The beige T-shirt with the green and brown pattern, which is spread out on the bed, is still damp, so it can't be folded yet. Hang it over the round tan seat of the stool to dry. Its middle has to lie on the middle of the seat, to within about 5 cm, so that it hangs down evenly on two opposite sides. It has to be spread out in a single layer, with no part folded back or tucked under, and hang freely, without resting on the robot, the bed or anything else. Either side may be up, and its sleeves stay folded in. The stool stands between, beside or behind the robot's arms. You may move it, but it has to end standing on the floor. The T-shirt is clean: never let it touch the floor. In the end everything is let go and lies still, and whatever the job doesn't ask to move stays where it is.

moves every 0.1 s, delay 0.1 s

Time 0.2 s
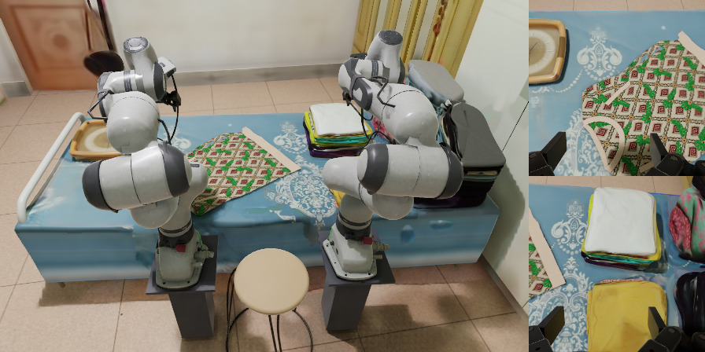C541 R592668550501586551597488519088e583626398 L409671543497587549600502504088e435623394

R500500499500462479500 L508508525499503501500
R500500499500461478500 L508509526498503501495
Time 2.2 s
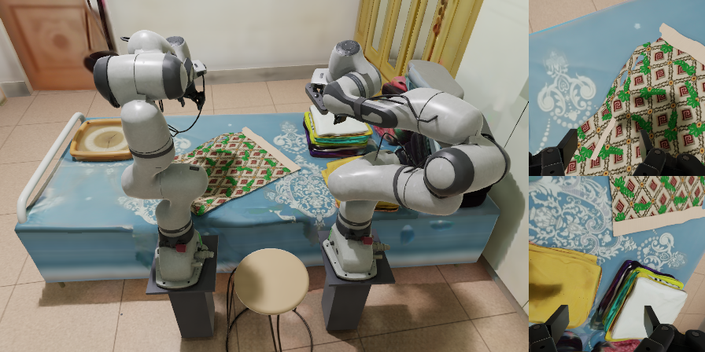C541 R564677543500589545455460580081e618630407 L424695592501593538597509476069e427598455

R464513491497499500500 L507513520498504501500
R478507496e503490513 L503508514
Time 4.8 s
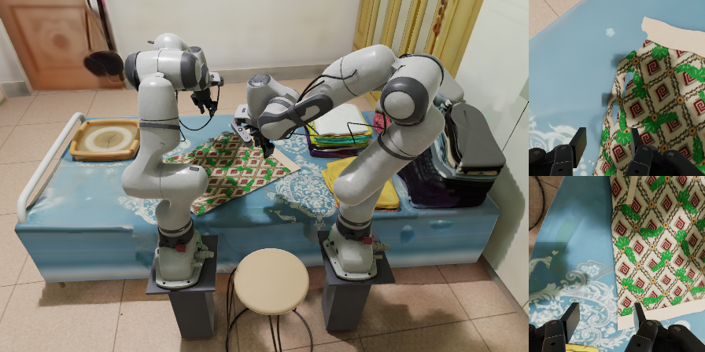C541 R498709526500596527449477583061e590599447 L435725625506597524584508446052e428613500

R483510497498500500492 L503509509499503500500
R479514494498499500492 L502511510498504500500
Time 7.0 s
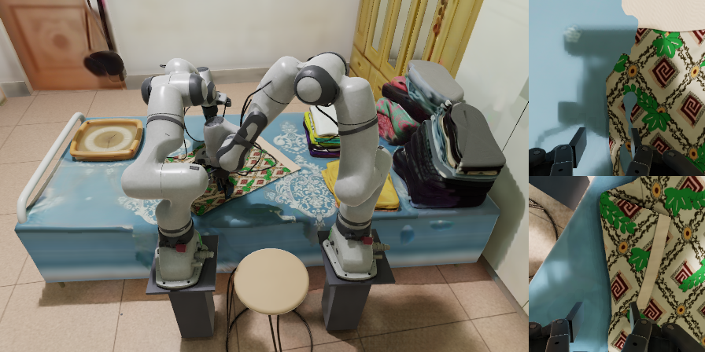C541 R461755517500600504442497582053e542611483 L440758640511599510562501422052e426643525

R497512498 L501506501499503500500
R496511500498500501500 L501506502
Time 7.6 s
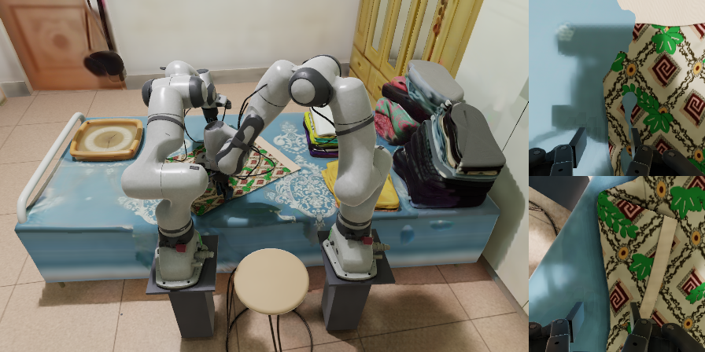C541 R460760516500600501442499581053e539614485 L440761641511599508560500420052e426645526

R498506500499500500500 L500504501
R498504500
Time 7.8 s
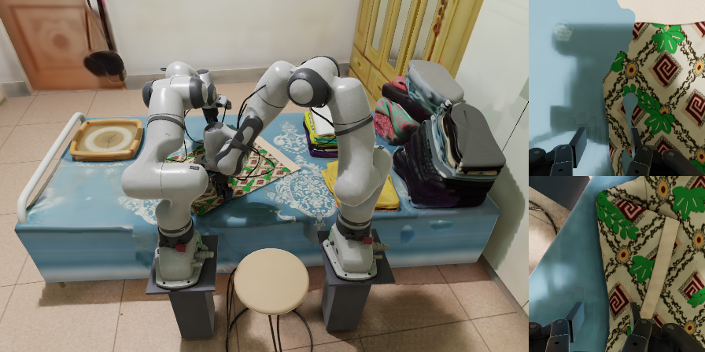C541 R459761516500600501442499581053e538614486 L440762641511599508559500419052e426647527

hold
hold
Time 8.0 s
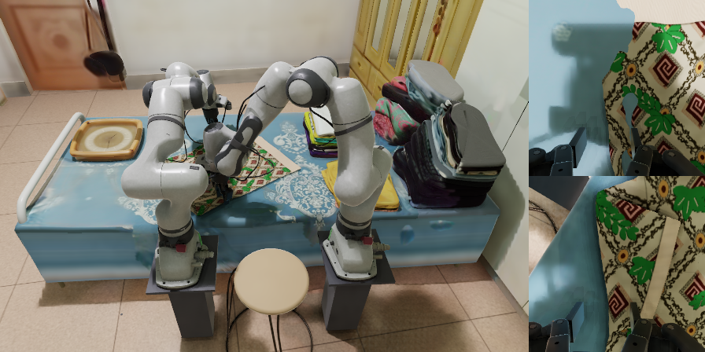C541 R459762516500600500442500581053e538615486 L440762641511599508558500419052e426647527

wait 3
R502502499 L500502499
R505503499500498500500 L499504498500499500500
R505503499 L499504498
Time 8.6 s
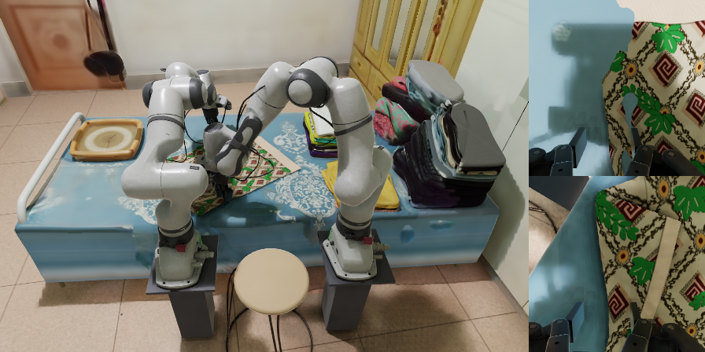C541 R460762516500600500441500581053e538615487 L440763641511599507559499419052e426647527

R503504500 L499505500
R501505500 L500506500
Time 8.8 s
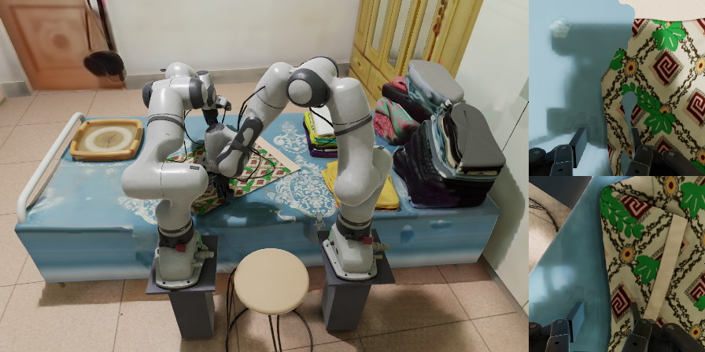C541 R460763516500600500440500580053e538615487 L440764640511599507559499419052e426647527

R501508500 L500508500
R501508500 L500508501
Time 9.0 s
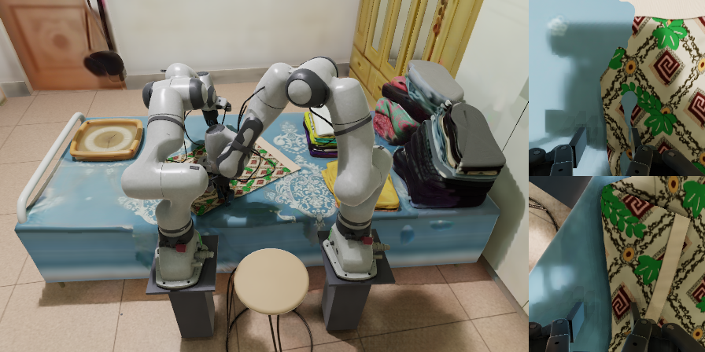C541 R461764516500600500440500580053e537615487 L440765640511599507559499419052e426648527

R501505501 L500504501
R500504500 L500504501
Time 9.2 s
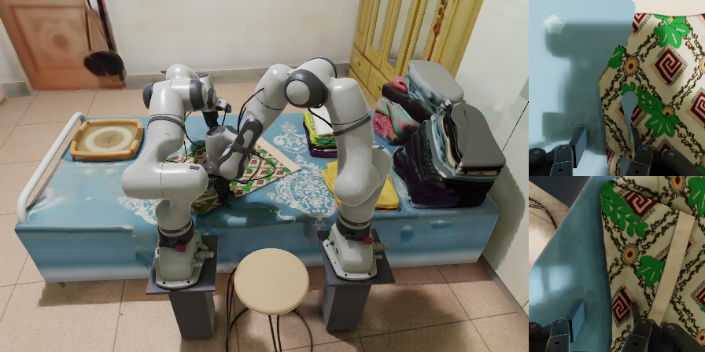C541 R461766516500600500440500580053e536616488 L440766640511599507559499419052e426649528

R500506500 L500505501
R500507500 L500507501
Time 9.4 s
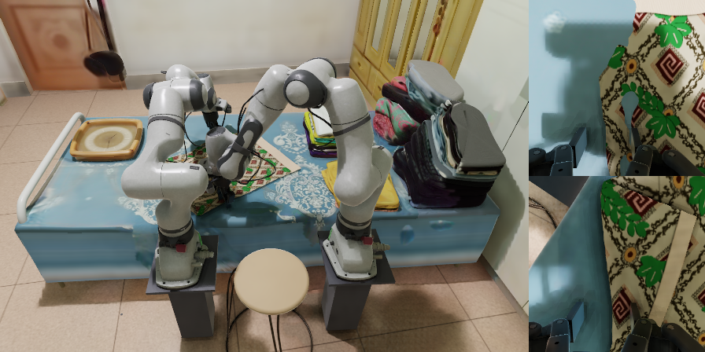C541 R461767516500600500440500580053e536617488 L440767640511599507559499419052e426649528

R500507501 L500508501
R500500500 L500500500
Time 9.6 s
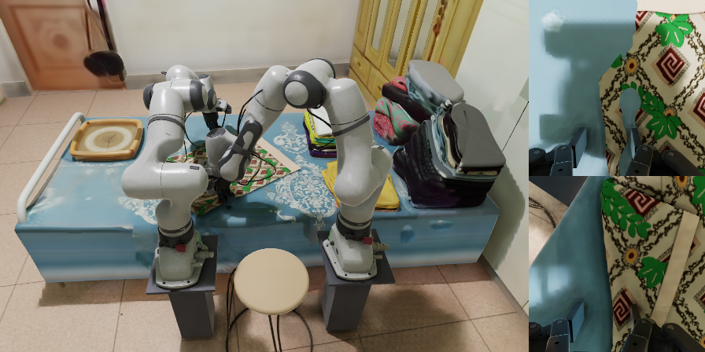C541 R461768516500600500440500580053e535617488 L440768640511599507559499419052e426649528

R500500500 L500500500
hold
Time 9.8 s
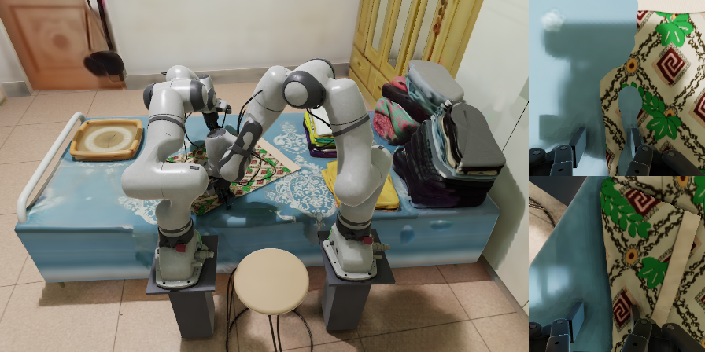C541 R461768516500600500440500580053e535617488 L440768640511599507559499419052e426650528

hold
R501501500500500500460 L500501499500500500460
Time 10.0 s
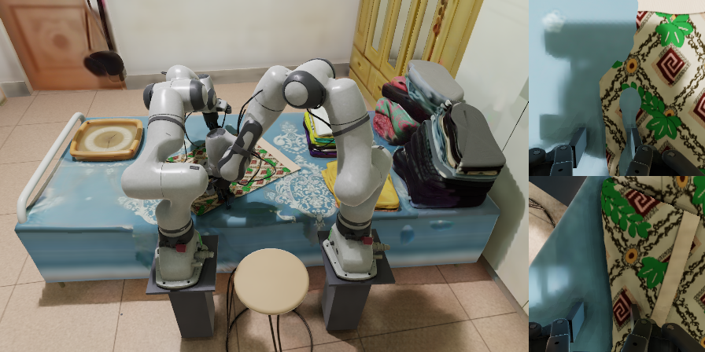C541 R461768516500600500440500580053e535617488 L440768640511599507559499419052e426649528

R501501500500500500460 L500501499500500500460
R501501499500500500460 L499501500500500500460
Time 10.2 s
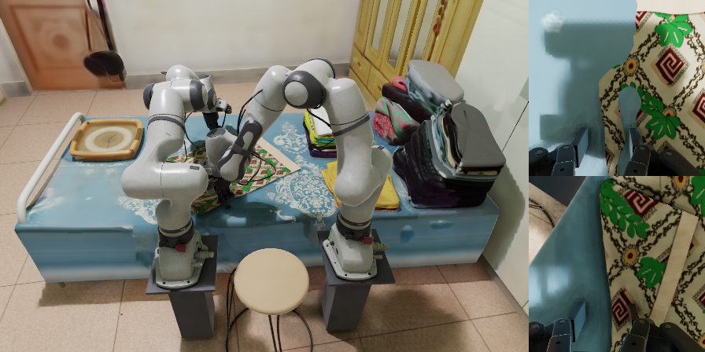C541 R460767516499600500440499580040e535617488 L441767640511599507559499419038e426649528

R502501498499500499460 L498502500500500500462
R503502497499500499469 L497504501500500500473
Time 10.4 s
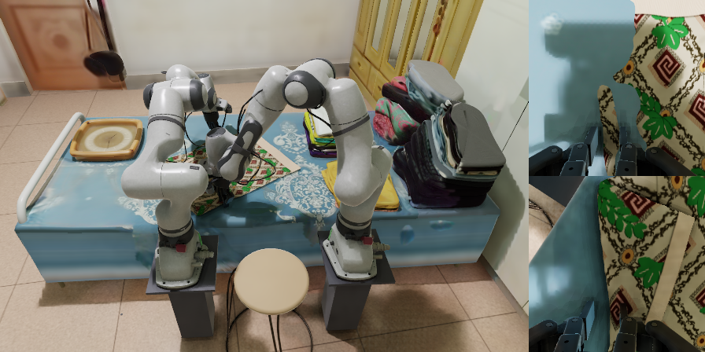C541 R460767516499600500440499580026e535617488 L441767640512599507559499419022e426649528

R504502497499500499478 L497504501500500500483
R503503497500500500488 L499504499500500500490
